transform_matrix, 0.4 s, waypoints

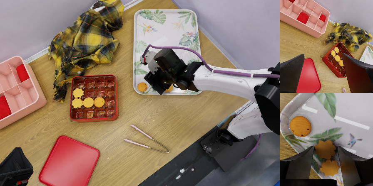R 331 -221 25, 52 18 -84, 33 -94 0, 54. L 306 280 290, 96 3 -27, 17 -85 50, 84. Camera 150 -5 752, 24 -16 -96, -58 -82 -1
right matrix: 0.791 0.331 0.515 0.331 0.276 -0.944 0.182 -0.221 0.546 -0.002 -0.838 0.025; gripper: 0.054
left matrix: 0.215 0.167 0.962 0.306 0.522 -0.852 0.032 0.280 0.826 0.496 -0.270 0.290; gripper: 0.084

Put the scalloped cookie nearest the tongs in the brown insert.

right matrix: 0.792 0.328 0.516 0.331 0.272 -0.945 0.182 -0.221 0.547 -0.004 -0.837 0.025; gripper: 0.034
left matrix: 0.213 0.166 0.963 0.306 0.522 -0.853 0.032 0.280 0.826 0.495 -0.269 0.290
